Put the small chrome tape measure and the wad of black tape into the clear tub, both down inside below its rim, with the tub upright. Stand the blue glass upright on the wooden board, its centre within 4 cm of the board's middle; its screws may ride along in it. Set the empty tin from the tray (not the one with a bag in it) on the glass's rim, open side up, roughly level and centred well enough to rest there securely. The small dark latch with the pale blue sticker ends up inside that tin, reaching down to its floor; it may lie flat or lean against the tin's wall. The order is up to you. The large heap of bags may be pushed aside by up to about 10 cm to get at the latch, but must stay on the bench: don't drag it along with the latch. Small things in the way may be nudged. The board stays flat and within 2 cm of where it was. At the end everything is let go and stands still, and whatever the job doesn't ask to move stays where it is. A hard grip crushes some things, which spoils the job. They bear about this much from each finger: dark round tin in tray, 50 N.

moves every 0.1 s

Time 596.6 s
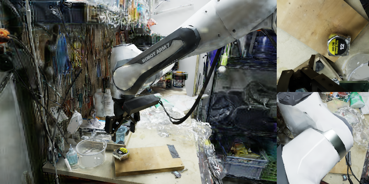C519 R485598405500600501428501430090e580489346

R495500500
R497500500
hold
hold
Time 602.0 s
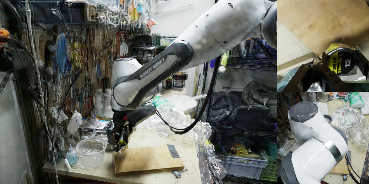C519 R482608407495600502447498415054e577492349

R492462494500472503490
R483471494500472503490
R473482494500472503490
R466490497500472503490
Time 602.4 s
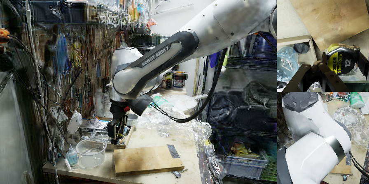C519 R478600405490599501471498404054e580490348

R461496500500472503490
R458500502500473503490
R458502504500474503490
R461502505500477502490
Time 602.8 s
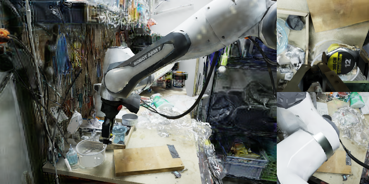C519 R469599405486599500497500400054e576494350

R465500505499480502490
R474499504499486501490
R478498504499488501490
R481497503499489501490
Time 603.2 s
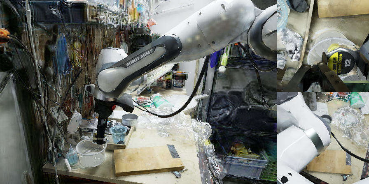C519 R462600405484599498510500401054e573498353

R482497502499490501490
R482497501499490500490
R483498501499491500490
R483498501499491500490
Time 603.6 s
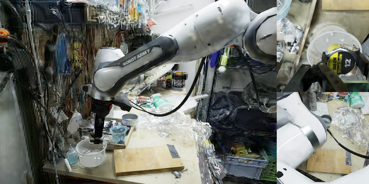C519 R459600405484599497518500402054e571500354

R483498502500491501490
R487498502500493500490
R490498502499495500490
R493498502499497499490
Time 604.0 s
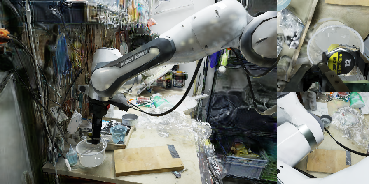C519 R457600405483598497522500403054e570501355

R494497502
R494497502
R495497501
R495498501
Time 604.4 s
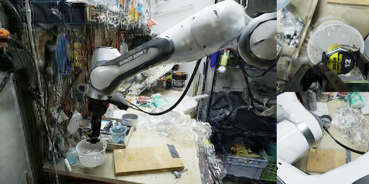C519 R456599405483598495524500403054e569502355

R497499502
R498500502
hold
hold
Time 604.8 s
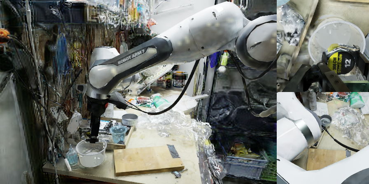C519 R455599406483598495524499403054e569503356

hold
hold
hold
hold
